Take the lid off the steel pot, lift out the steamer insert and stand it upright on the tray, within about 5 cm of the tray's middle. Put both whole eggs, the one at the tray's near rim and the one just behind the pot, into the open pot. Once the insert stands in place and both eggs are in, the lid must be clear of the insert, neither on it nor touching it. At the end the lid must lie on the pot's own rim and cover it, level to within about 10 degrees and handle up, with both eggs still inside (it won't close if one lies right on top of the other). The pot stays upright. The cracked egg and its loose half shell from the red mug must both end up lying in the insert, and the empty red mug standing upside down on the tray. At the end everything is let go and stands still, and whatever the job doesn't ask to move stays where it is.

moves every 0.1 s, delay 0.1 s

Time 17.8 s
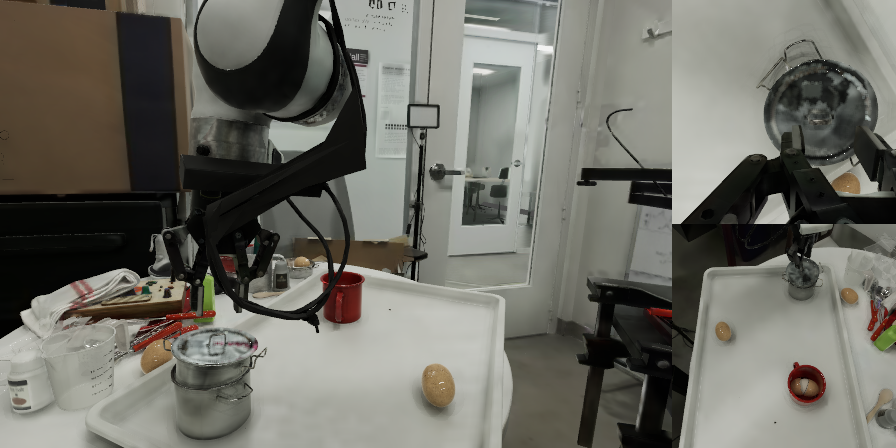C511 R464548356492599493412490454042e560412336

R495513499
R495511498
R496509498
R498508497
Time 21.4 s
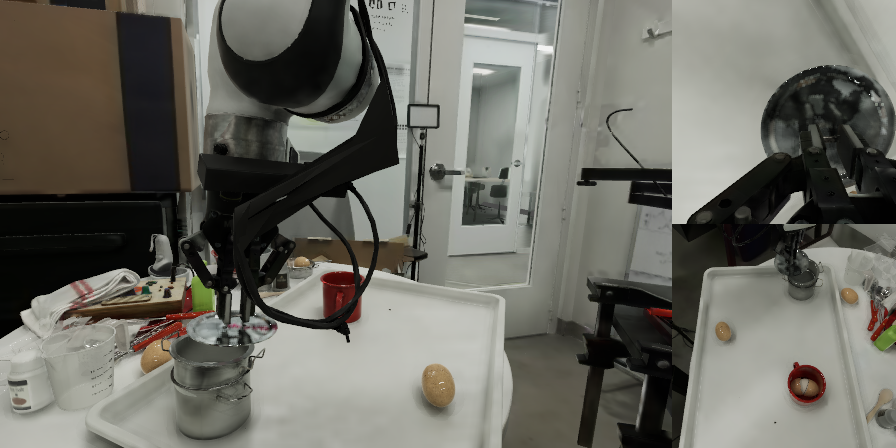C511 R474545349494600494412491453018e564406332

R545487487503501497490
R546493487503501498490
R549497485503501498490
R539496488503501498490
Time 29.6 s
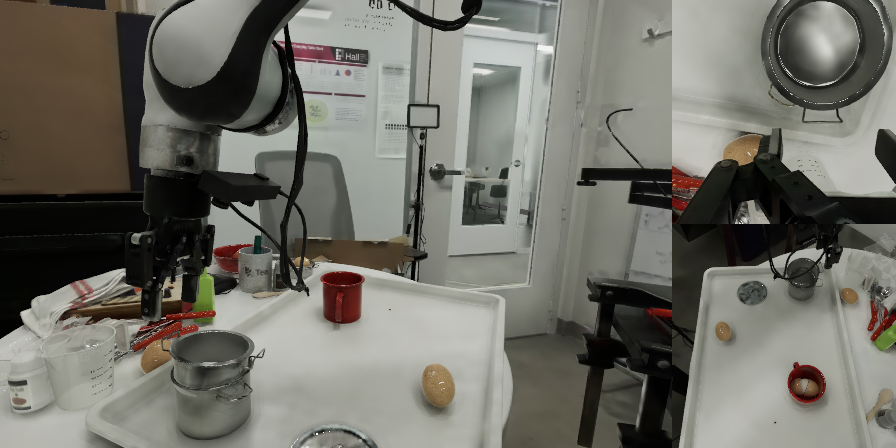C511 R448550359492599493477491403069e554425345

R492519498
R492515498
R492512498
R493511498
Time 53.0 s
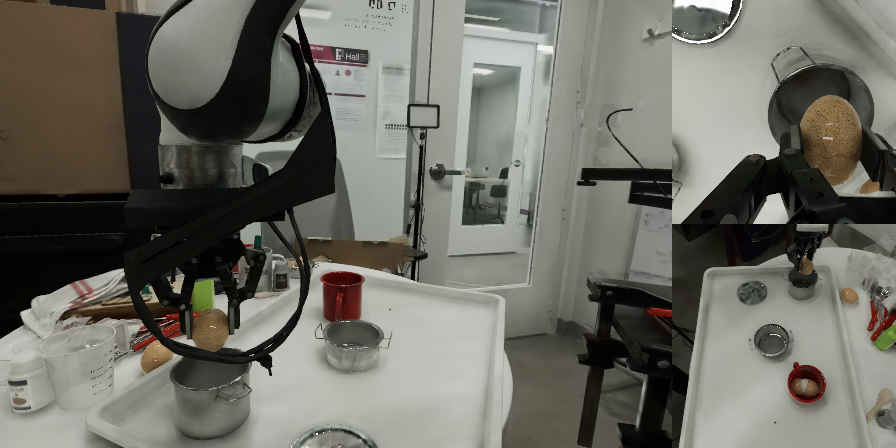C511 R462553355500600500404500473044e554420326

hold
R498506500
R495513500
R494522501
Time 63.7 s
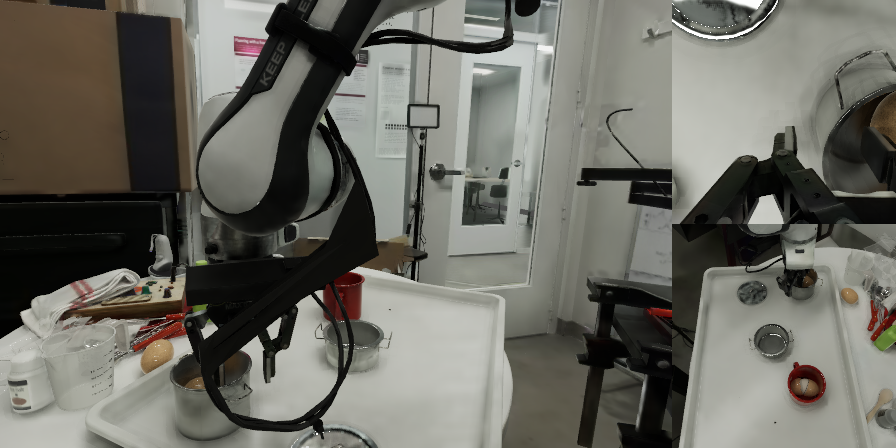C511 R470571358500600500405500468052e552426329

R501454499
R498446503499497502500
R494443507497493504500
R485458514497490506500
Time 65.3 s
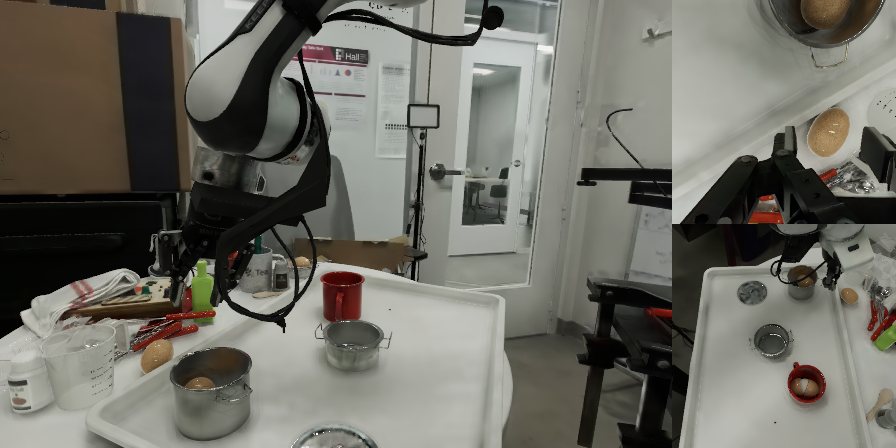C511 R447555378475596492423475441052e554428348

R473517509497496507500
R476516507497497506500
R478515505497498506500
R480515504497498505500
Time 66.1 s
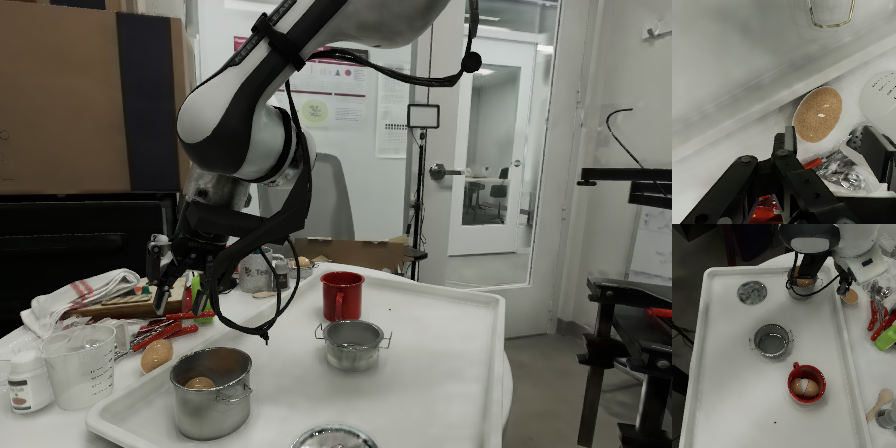C511 R440559382469594489429469437052e553438352

R486513503498500504500
R488511502498500504500
R490509501498500503500
R491508501498500503500
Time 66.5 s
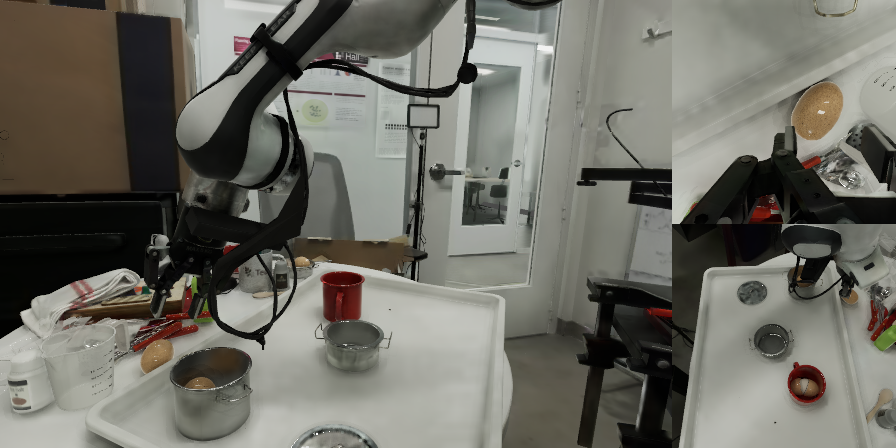C511 R438561383468594489430468436052e552440353

R492508501497500502500
R492508501497500502500
R494508501
R496506501
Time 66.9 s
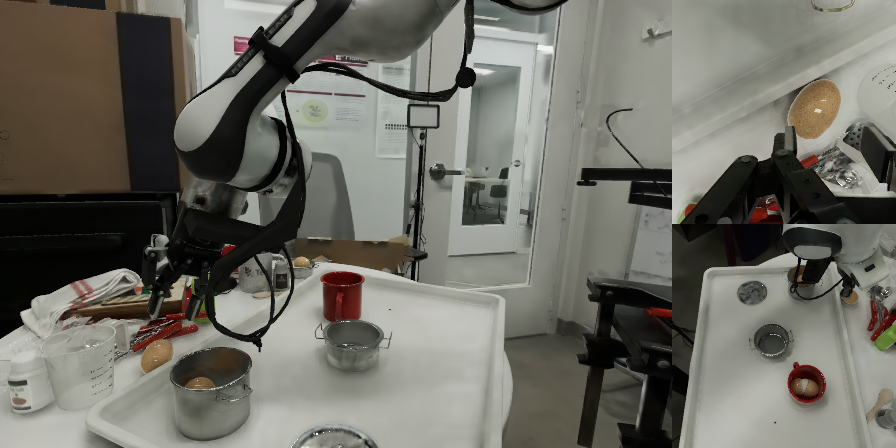C511 R437562383466593488430466436052e552442354

R498503500
hold
R500498498
R501497498
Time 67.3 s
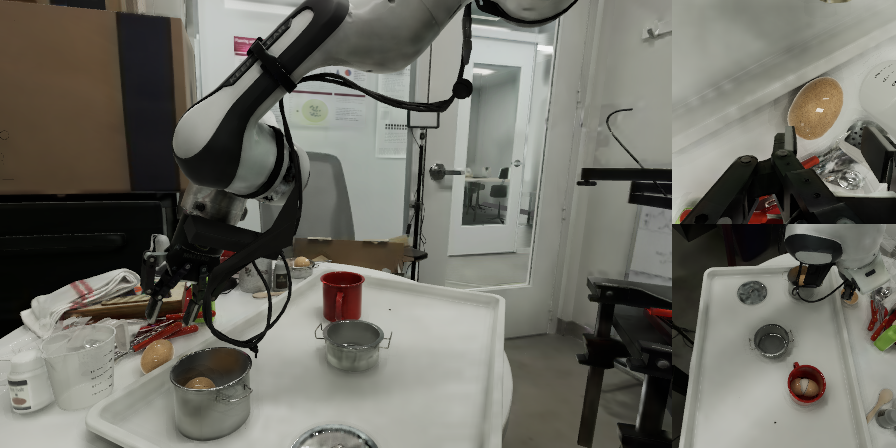C511 R436563383465593487431465437052e552445354

R502498499
R503499499
R503499499
R503499500
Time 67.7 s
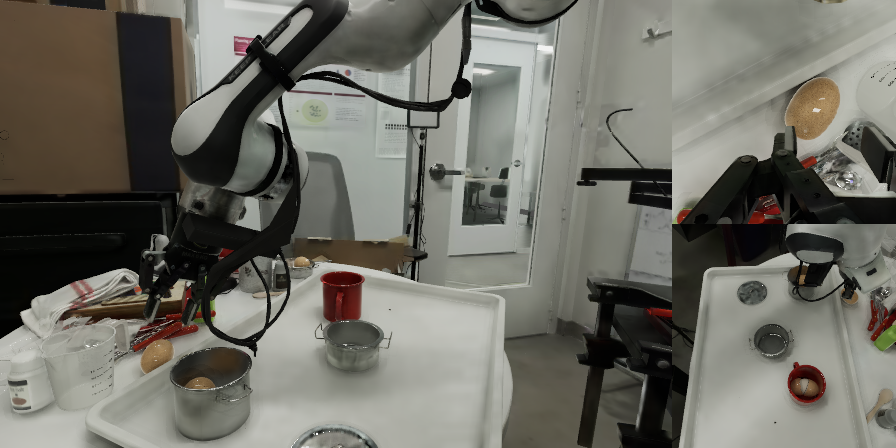C511 R436563383465593486431465437052e552445354

R503499500
R502499500
R502499500
R502499500
R502499500
R502499500
R502499500
R502499500
R502499500
R502499500
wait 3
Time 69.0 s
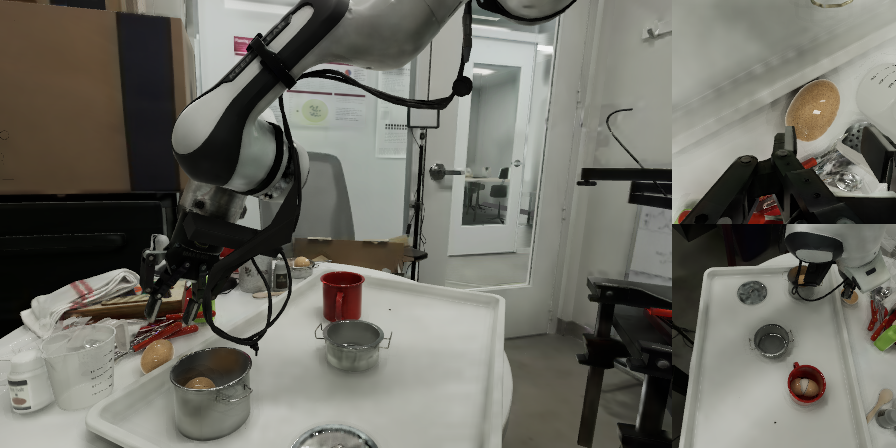C511 R436563382466593486431465437052e552444354

hold
hold
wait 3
R495508500502497501517
R491515500504493502517
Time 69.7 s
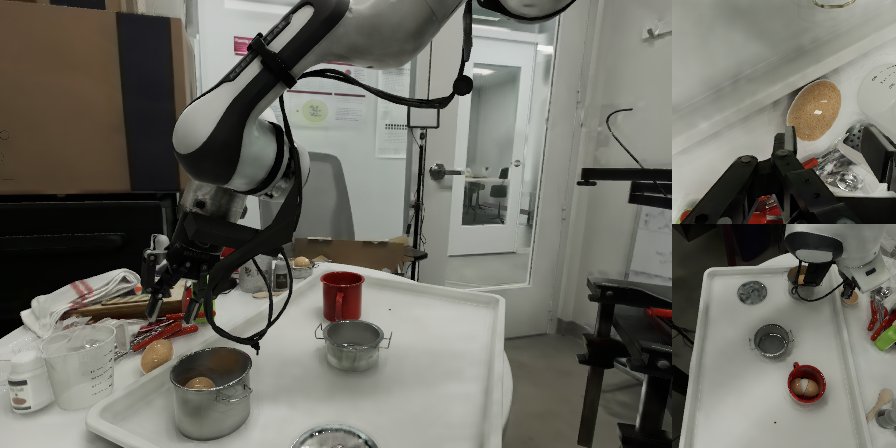C511 R436563383466593486431465437055e552444354

R488524499505488502514
R485530499506486503500
R484531499506487503500
R483529499504491503500
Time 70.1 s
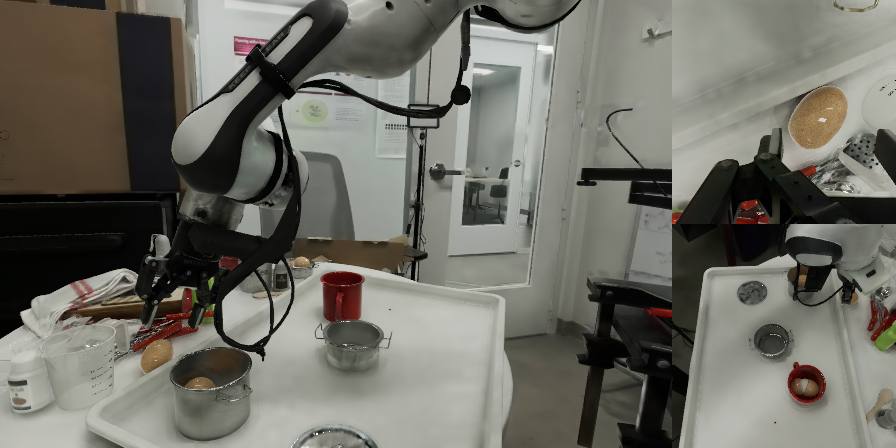C511 R436567382467593486437467430069e552447354

R483524499503494503500
R484520500502496502500
R485517500501497502500
R486514500501498502500
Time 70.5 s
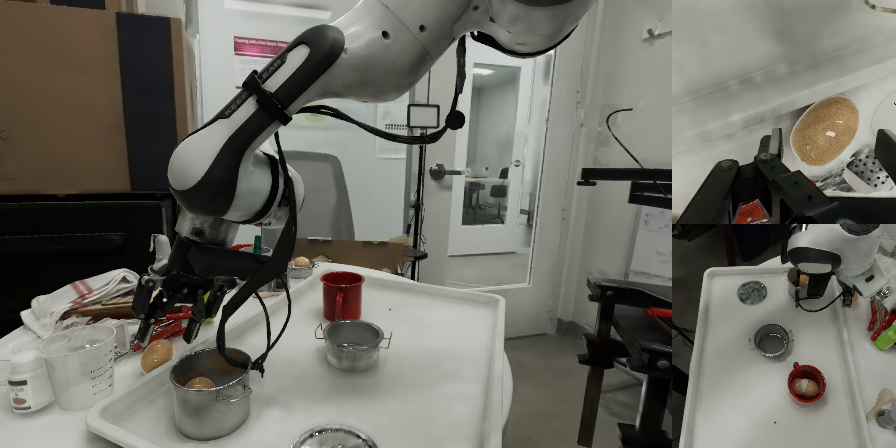C511 R434573381467593486441468426069e551455353

R488514500
R490515499
R492515499
R492512500
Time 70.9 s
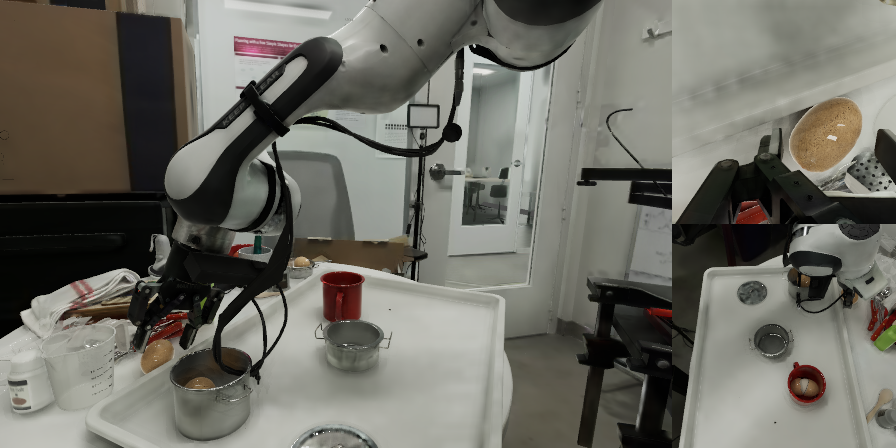C511 R433575381466593486441468426069e551458353

R493510500
R493507501
R493506501
R493506501
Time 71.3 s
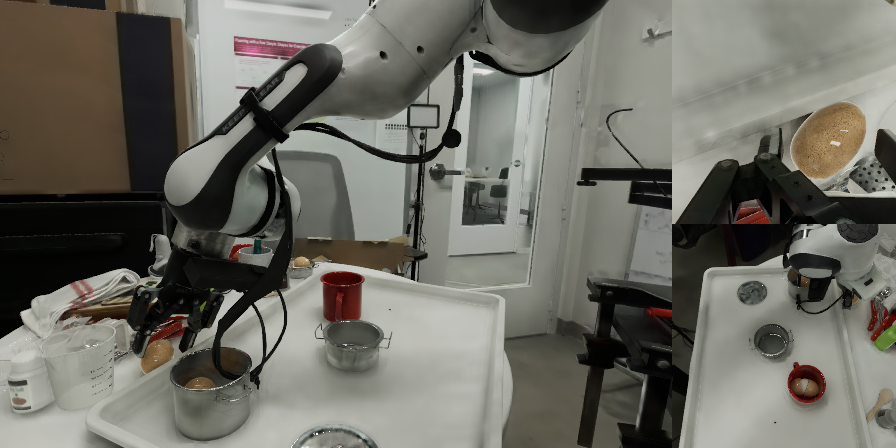C511 R433576381466593486441468426069e551460353

R493506500
R494505501
R494502501
R495499502
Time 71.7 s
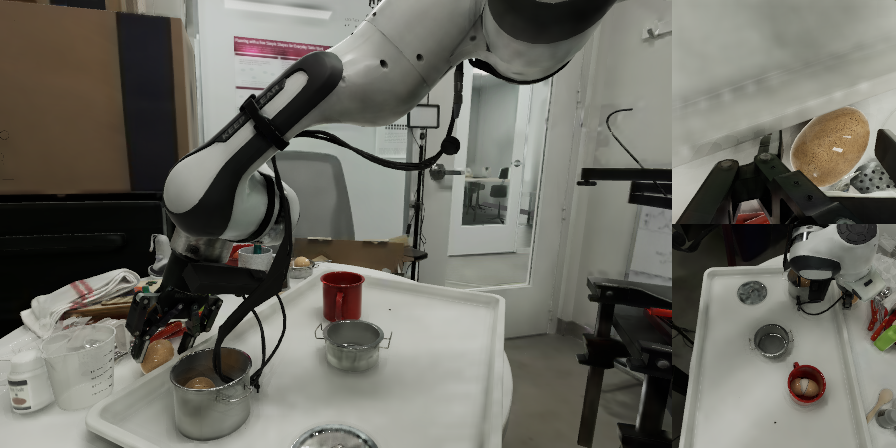C511 R432578381466593487443468424069e551462353

R496497502
R498497502
R500498501
hold
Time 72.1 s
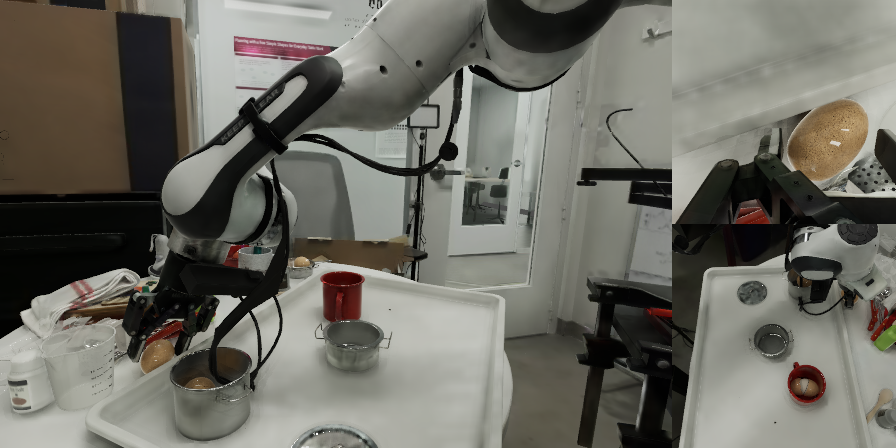C511 R431578381465593487443468424069e551464353

R502500500
hold
hold
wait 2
R501500499500500499460
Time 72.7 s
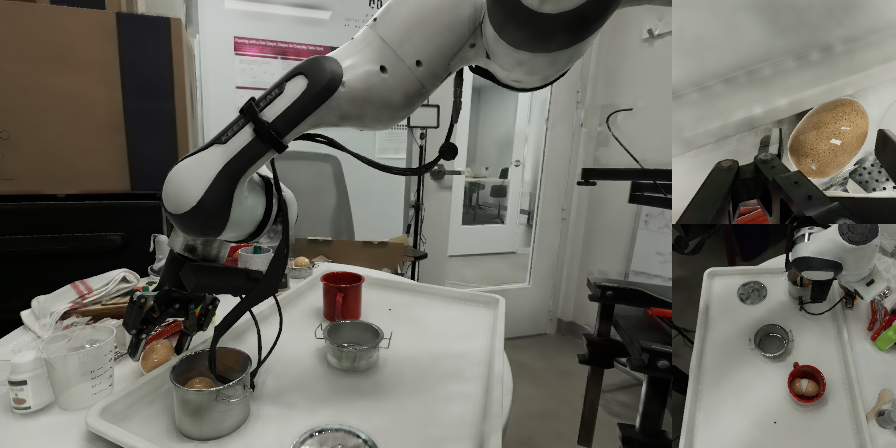C511 R431578381465593487443468425069e551464353

R501500500500500499460
R501499500500500500460
R500499500500500500460
R500499500501500500460
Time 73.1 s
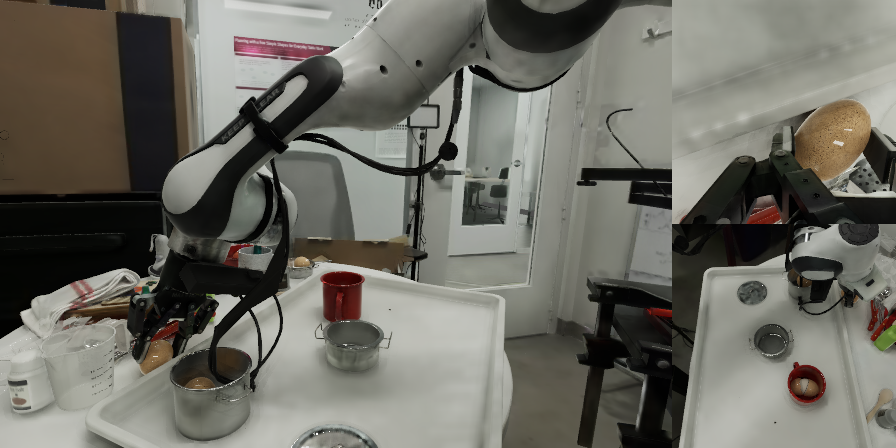C511 R431578381465593487443468425054e551464353

R500499500501500500460
R504491501501500500460
R507483503
R514468503502499496490
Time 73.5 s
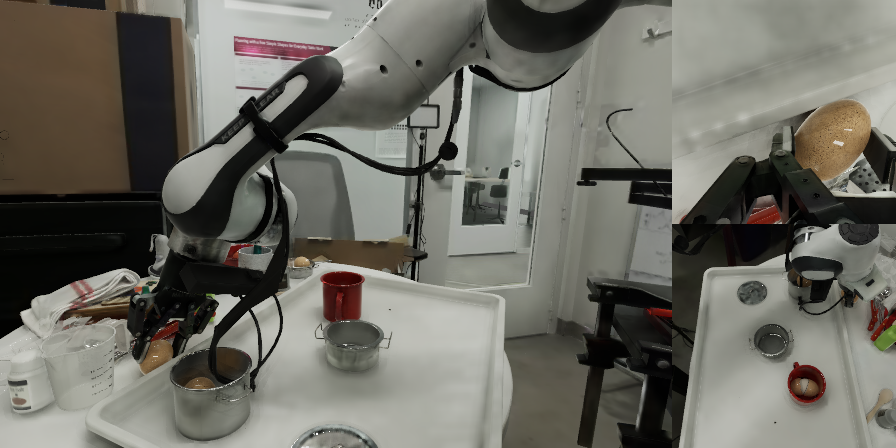C511 R431577381465593487443468425054e551461353

R521456504503499493490
R530452497504498486490
R539454489505498479490
R544461480507498476490
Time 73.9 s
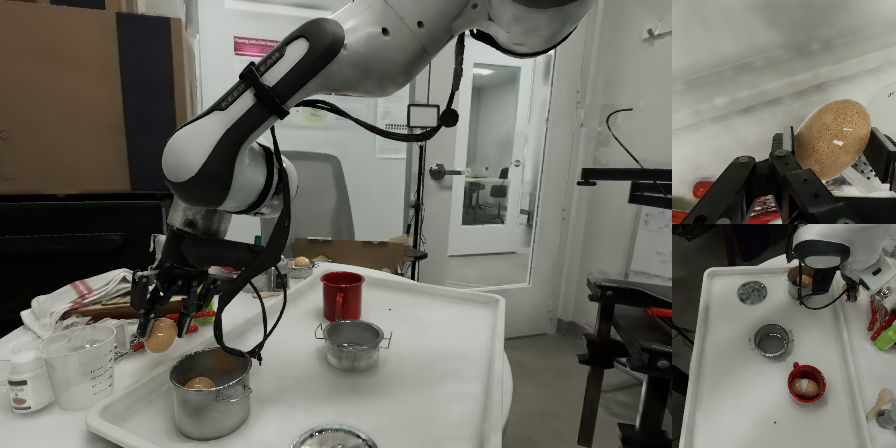C511 R434568382472595488442473423054e551453352

R545467474508498475490
R535479480507499482490
R535483479506499482490
R537485478506499481490
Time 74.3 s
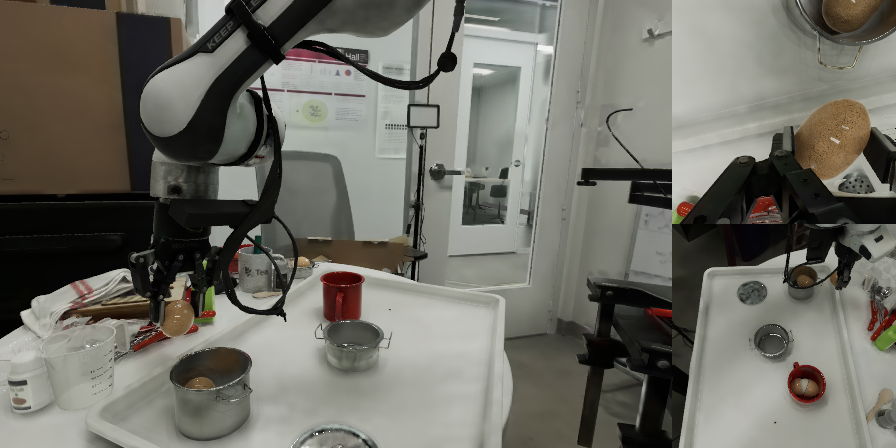C511 R444558375494600493440490421054e550441345

R530488484505499485490
R529487480506498484490
R529487477506498483490
R525488480505498486490
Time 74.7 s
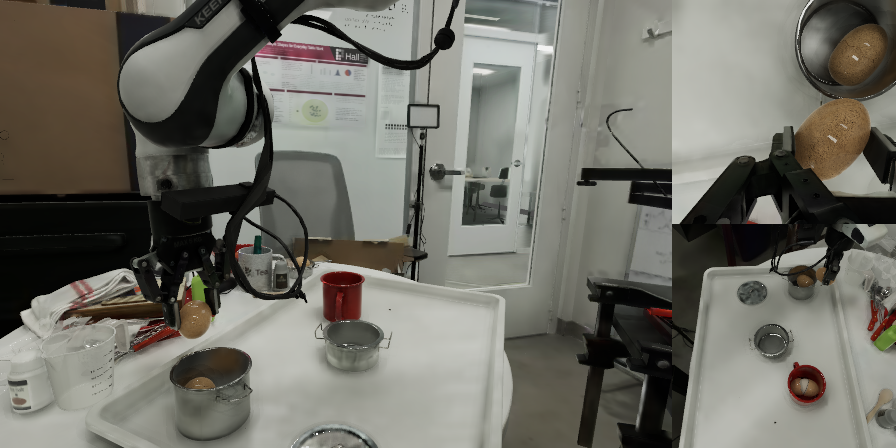C511 R453556369512599497440504420054e549438340

R519490481504498487490
R516491483504498489490
R514493485504499489490
R511495487504499491490
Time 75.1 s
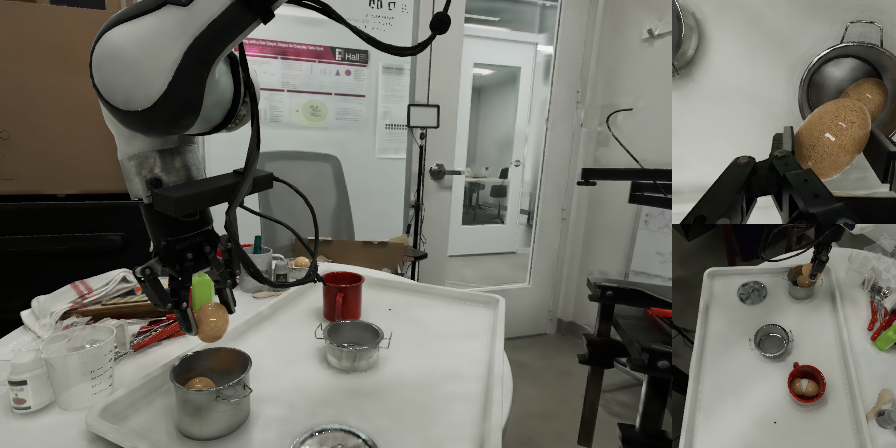C511 R461553362528596500443516419054e549437336

R507497489503499493490
R502500493503498496490
R500503494502498496490
R500505495502498496490
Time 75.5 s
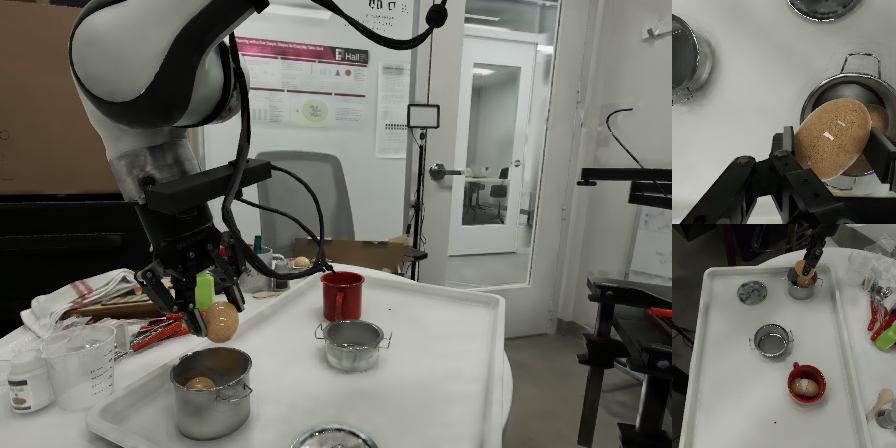C511 R465552359534594502445521419054e548438334

R500506494502499496490
R499507493503498496490
R499507493503498496490
R496505494502498497490
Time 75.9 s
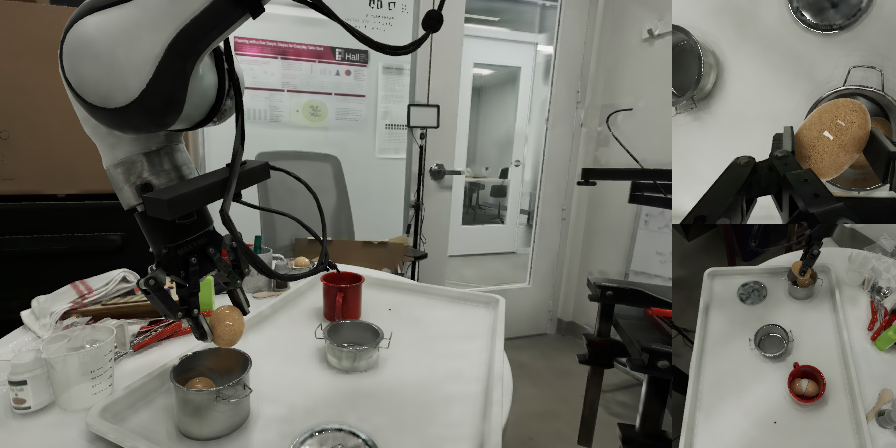C511 R467553358539592503447525419054e548440334

R495504496
R493503498
R494502499
R494502498
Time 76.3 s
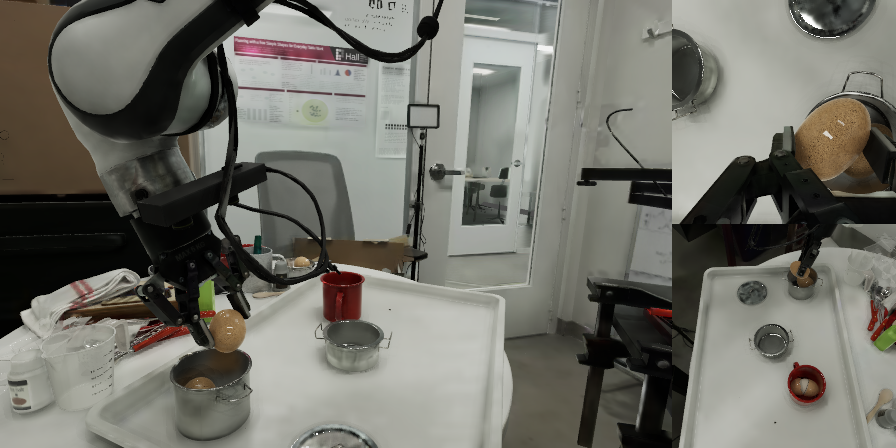C511 R467554357540592503447526419054e547442333

R494502498
R495502498
R496502498
R498502499
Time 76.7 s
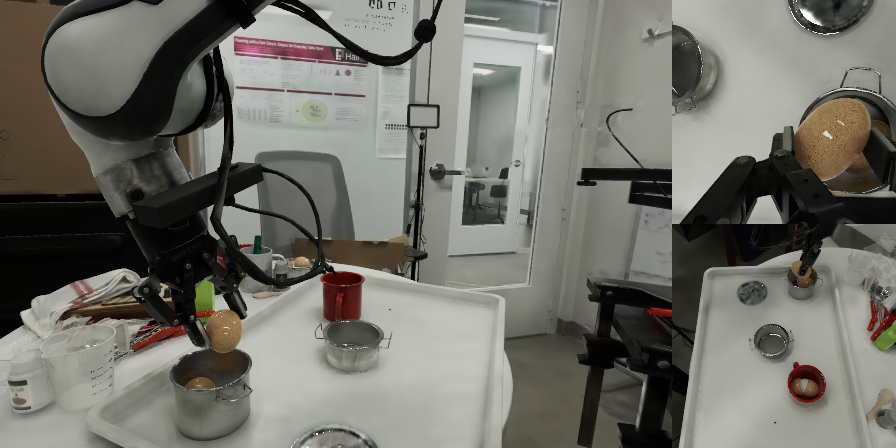C511 R466554357540592504448527419054e547443333

hold
hold
hold
hold
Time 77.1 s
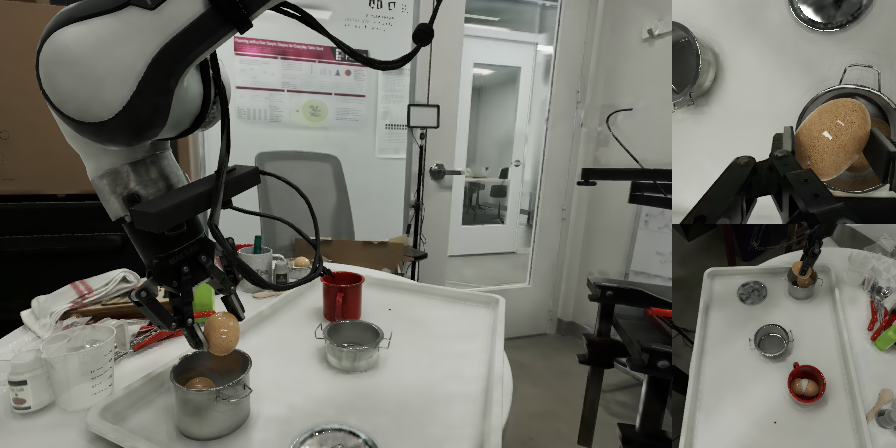C511 R465554357540592505448527419054e547444332

R501499498
R501499498
R501499498
R501499498
R501499498
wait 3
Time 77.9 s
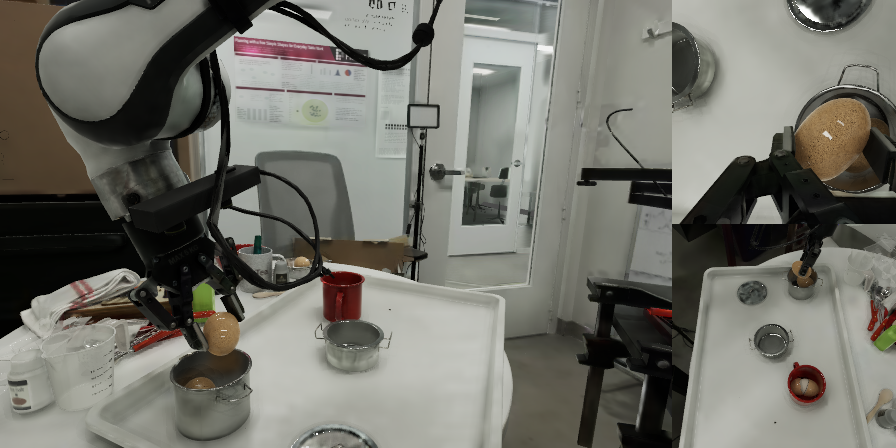C511 R465555357540592505448527419054e547445332

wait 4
R501503500
R501508499
R501515499
R501519499
R499520499
R497521499
R495520499
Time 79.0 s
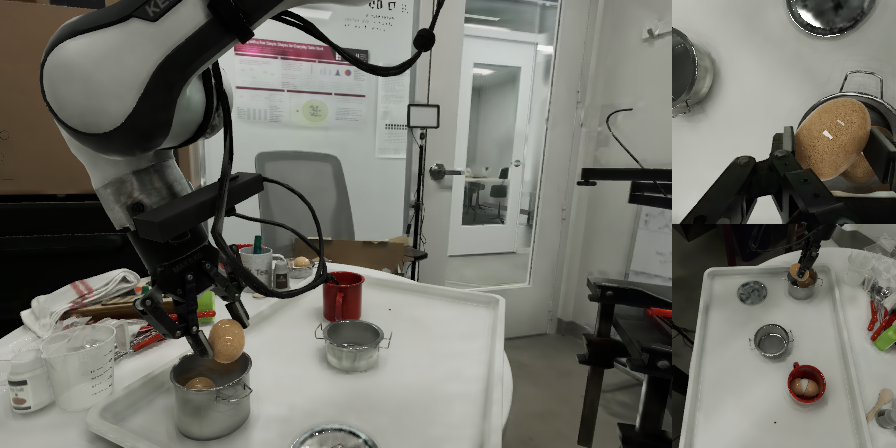C511 R467557356541591504448527419054e547445332

R493519500
R491519500
R490519500501500503490
R490519500501500503490
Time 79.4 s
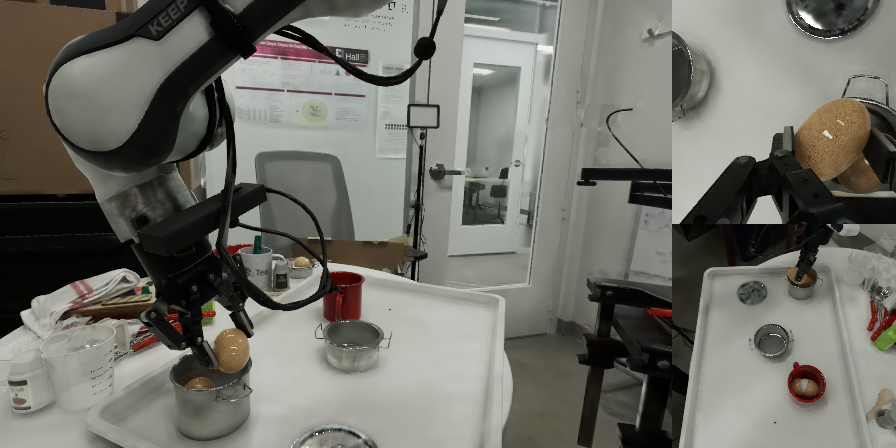C511 R468560356542591504448528419054e546447332

R489517500501500503490
R489514500501500503490
R489512500500500503490
R490511500500500503490
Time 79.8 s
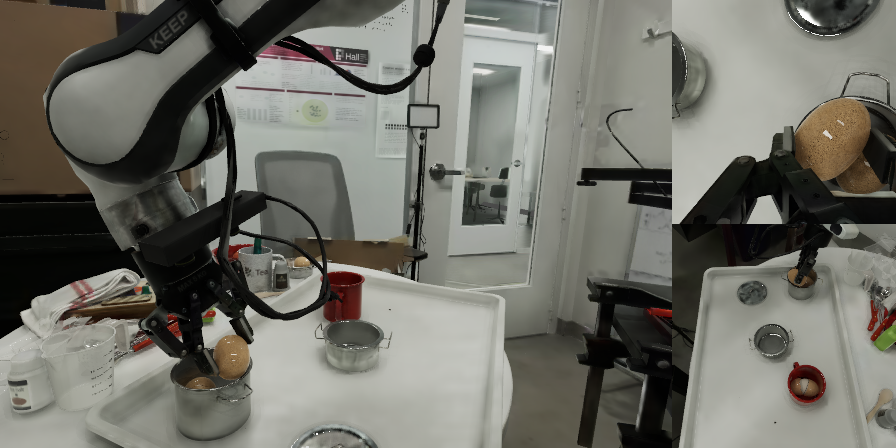C511 R468562356542591504449528419054e546449332

R490511500500500503490
R490510501501500503490
R492509500
R494507500
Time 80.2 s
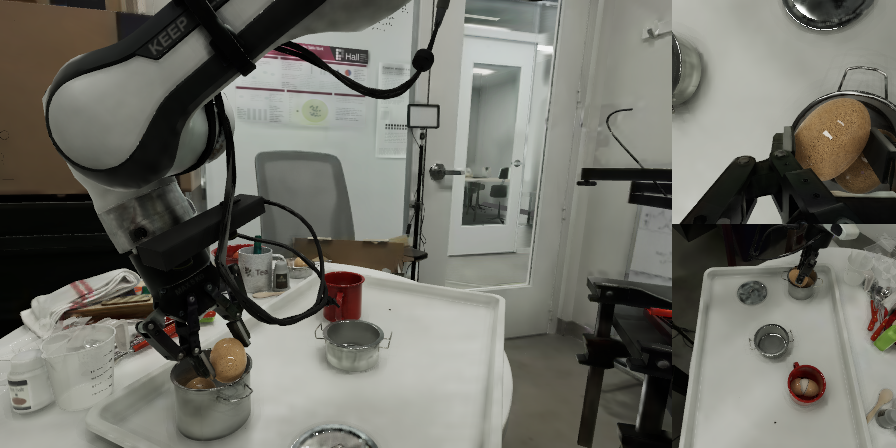C511 R466564356540591505449527419054e546450332

R496503500
R498500500
hold
R500498500
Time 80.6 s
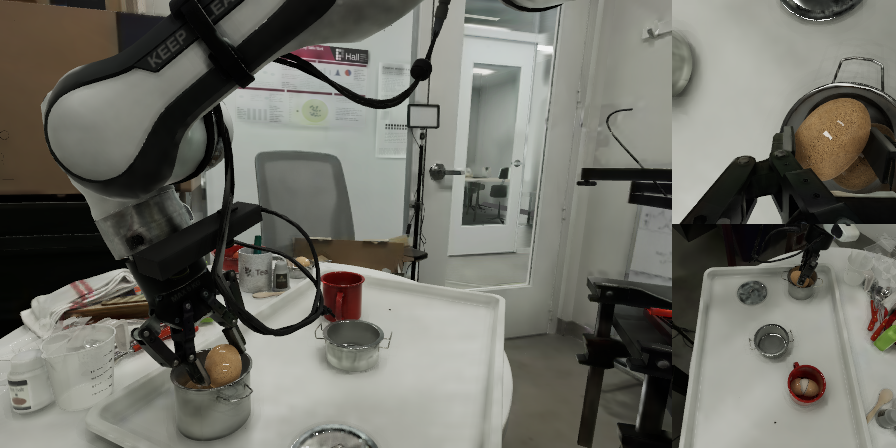C511 R465565356539592505448527419054e546452332

R501498500
R502499501
R502499501
R502499501
R502499501
R502499501
R502499501
R502499501
R502499501
R502499501
R502499500
R502499500
R502499500
R502499499
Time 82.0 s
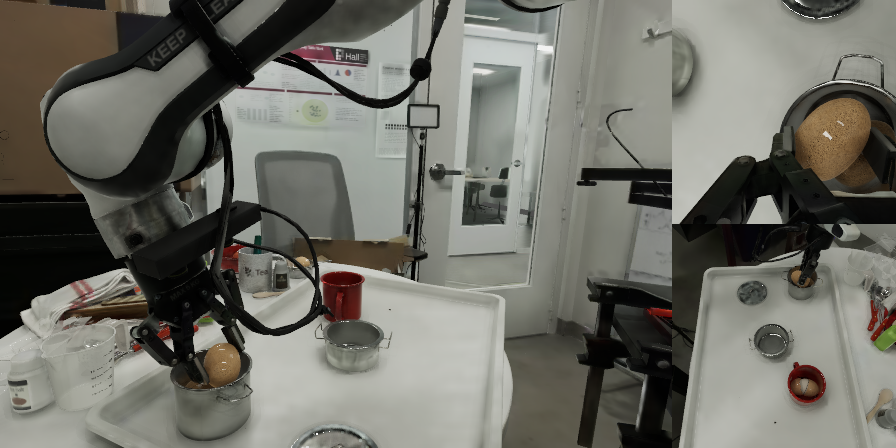C511 R465565356539592505448527419053e546452333

R502499499499500500514
R502499499499500500510
R501498499499500500510
R500497499
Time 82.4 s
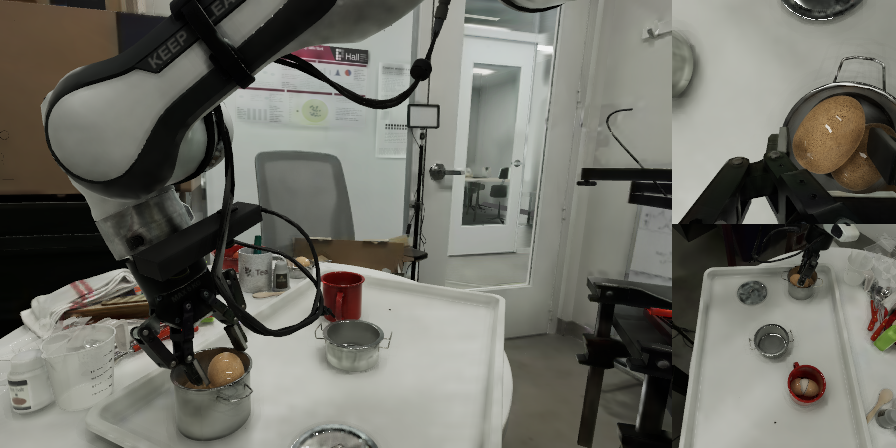C511 R466565356540592505448527419063e546452333

R500489500
R500482500
R506471497501503503500
R512463494501506506500
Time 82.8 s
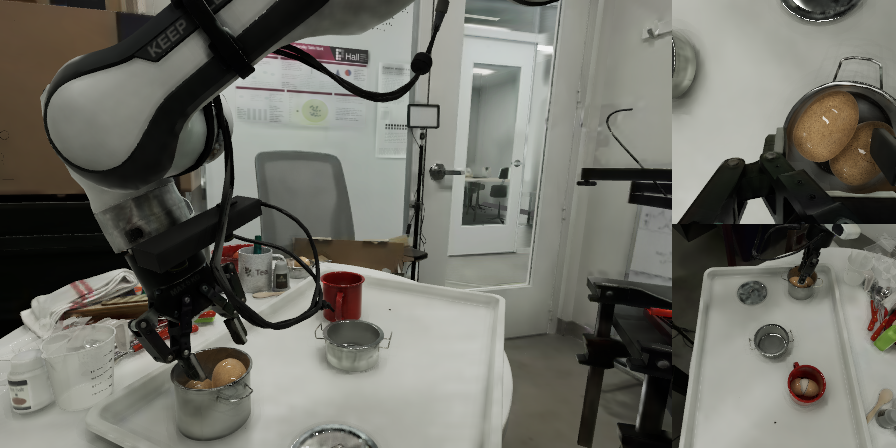C511 R465562356539592505447527419063e547446332

R525469487502510509500
R538477480503513511500
R542487480502511510500
R555498477501513509500
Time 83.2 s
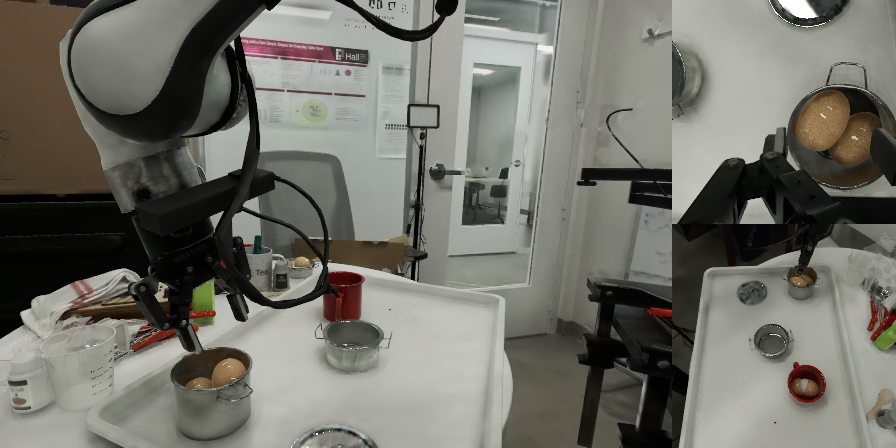C511 R467553353529596505438522425063e550430330

R560507479501514510500
R548506485501513510500
R544504486501514511500
R541503486501515512500
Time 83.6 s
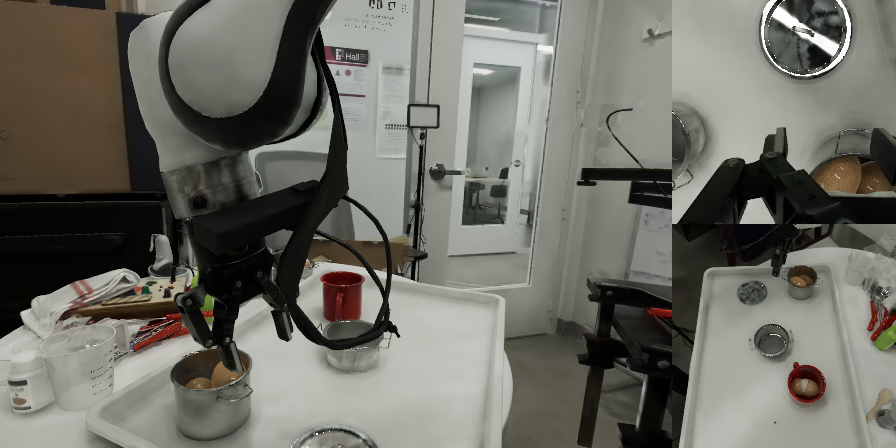C511 R482557346522598503428518433063e557416326

R533501489501514512500
R530502491501513511500
R524502494500512510500
R519503496500511510500
